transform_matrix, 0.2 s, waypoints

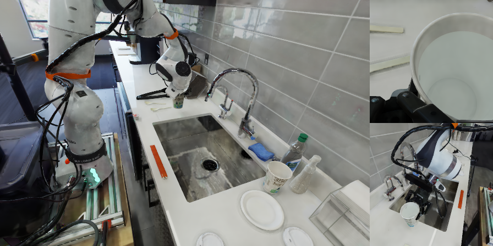R 484 353 129, 19 66 -72, 97 -26 2, 78. Camera 126 -602 628, 33 76 -56, 93 -36 6
matrix: 0.175 0.966 0.192 0.484 0.702 -0.259 0.663 0.353 0.690 0.019 -0.724 0.129; gripper: 0.078

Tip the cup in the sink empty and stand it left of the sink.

matrix: 0.165 0.974 0.155 0.489 0.693 -0.226 0.684 0.369 0.702 -0.006 -0.712 0.088
